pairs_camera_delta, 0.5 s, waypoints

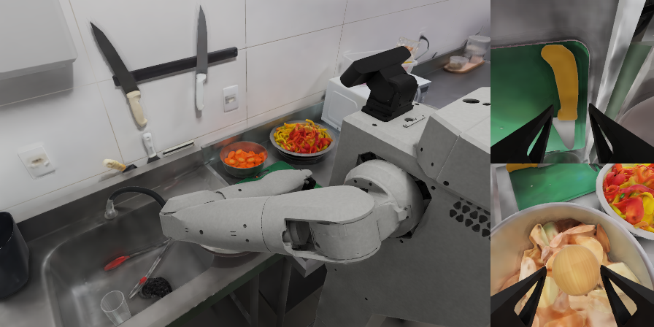R 578 -75 1378, -61 72 34, -26 -59 77, 88. L 169 219 1154, -14 75 65, -84 26 -48, 56. Camera 1140, -1 -79 -62

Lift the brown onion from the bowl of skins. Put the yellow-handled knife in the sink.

R: position x=-9 y=+1 z=+5 rotation rx=+0.6 ry=+0.0 rz=+0.3 grip=-41 | L: position x=+3 y=+17 z=+7 rotation rx=-1.3 ry=-0.1 rz=-0.7 grip=-43
